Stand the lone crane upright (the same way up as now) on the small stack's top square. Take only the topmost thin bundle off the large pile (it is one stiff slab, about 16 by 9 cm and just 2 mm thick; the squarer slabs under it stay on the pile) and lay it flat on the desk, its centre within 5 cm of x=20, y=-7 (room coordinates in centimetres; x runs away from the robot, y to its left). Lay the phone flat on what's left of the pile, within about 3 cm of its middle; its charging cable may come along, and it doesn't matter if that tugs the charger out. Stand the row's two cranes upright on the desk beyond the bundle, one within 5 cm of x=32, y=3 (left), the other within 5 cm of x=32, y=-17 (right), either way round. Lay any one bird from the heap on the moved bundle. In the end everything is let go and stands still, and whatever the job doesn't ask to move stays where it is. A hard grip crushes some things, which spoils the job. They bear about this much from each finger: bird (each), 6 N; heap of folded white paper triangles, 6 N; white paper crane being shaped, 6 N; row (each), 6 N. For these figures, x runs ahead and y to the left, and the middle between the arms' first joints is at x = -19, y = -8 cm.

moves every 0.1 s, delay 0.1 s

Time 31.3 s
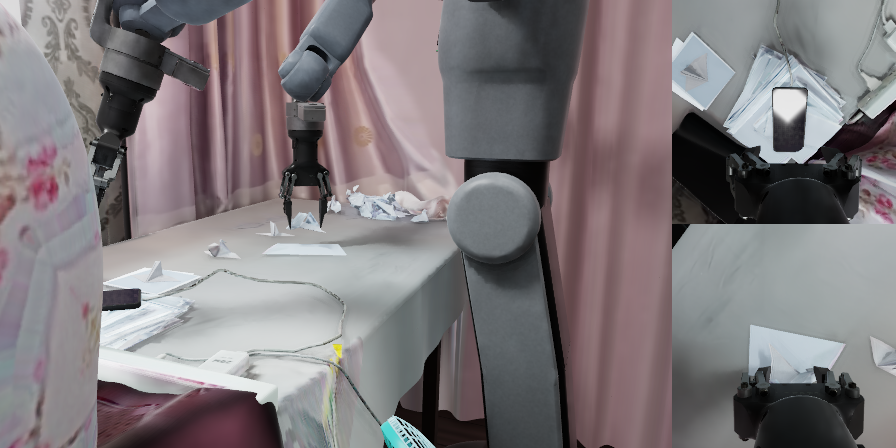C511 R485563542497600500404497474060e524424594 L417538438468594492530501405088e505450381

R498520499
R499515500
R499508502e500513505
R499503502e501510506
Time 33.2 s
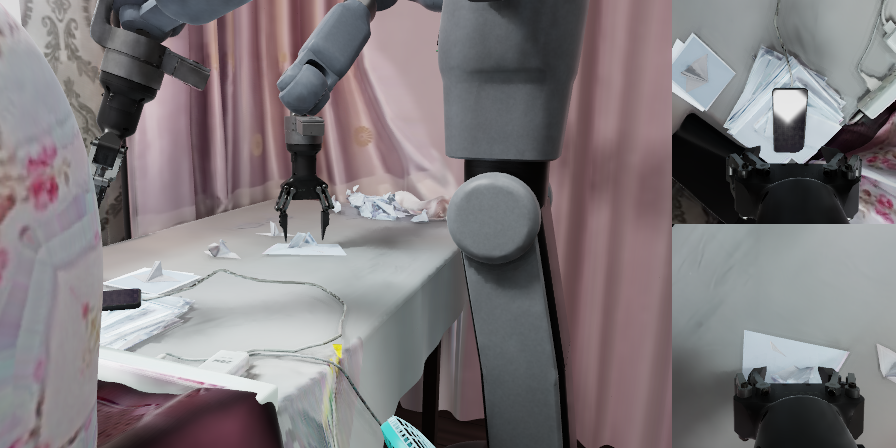C511 R485564542498600500403498475073e525430598 L417538438468594492529501404088e505450381

R498454499
R500456499
R500468499e511484506
R499479499e507491505
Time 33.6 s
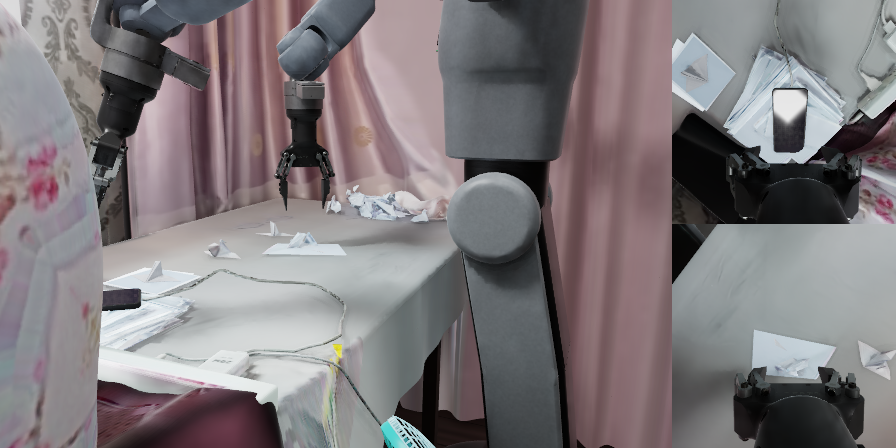C511 R484547542497600500403497475073e528421600 L417538438468594492529501404088e505450381

R502491499
R501496499
hold
hold
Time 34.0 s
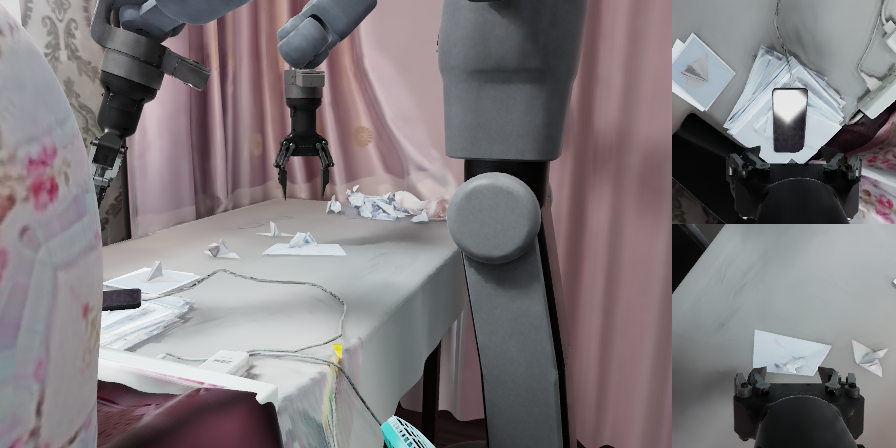C511 R484545542497600500403497474073e530419601 L417538438468594492529501404088e505450381

hold
hold
hold
hold
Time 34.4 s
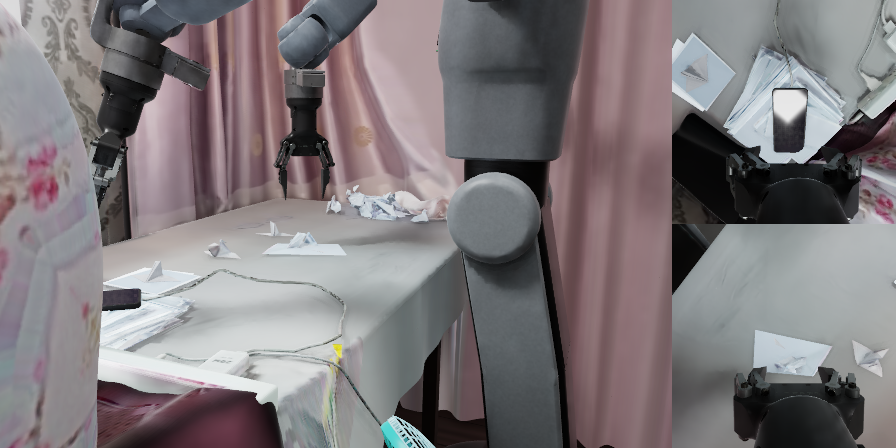C511 R485545542497600500403497474073e530419601 L417538438468594492529501404088e505450381

hold
hold
hold
hold
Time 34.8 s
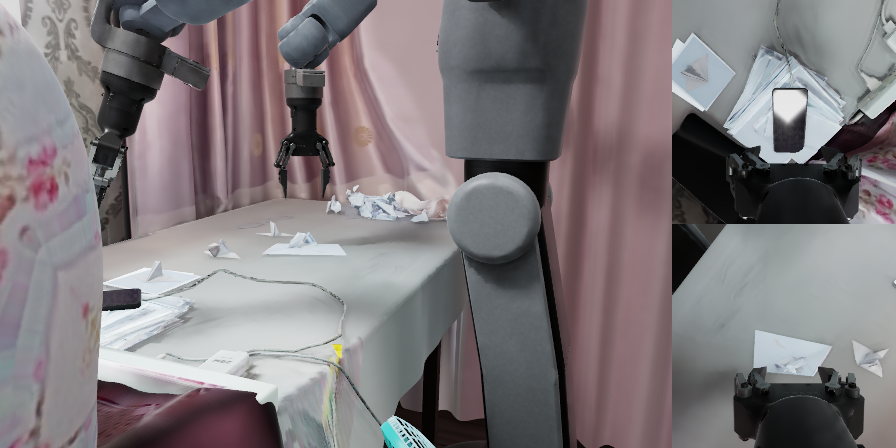C511 R485545542497600500403497474073e530419601 L417538438468594492529501404088e505450381

hold
hold
hold
hold
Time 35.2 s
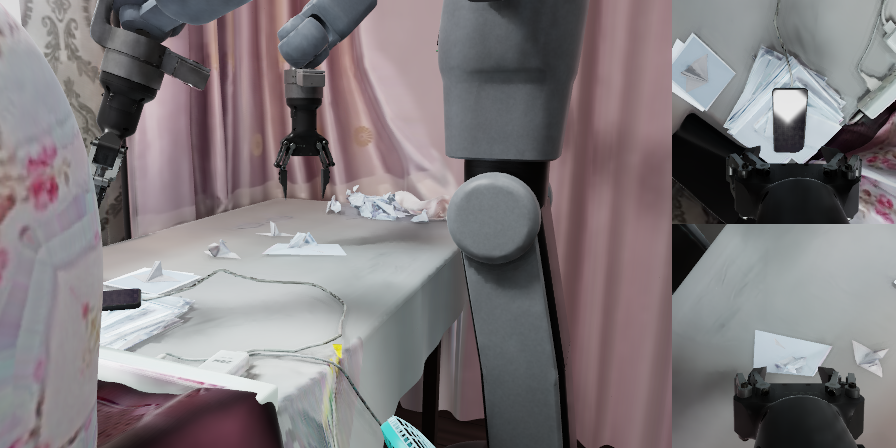C511 R485545542497600500403497474073e530419601 L417538438468594492529501404088e505450381

done
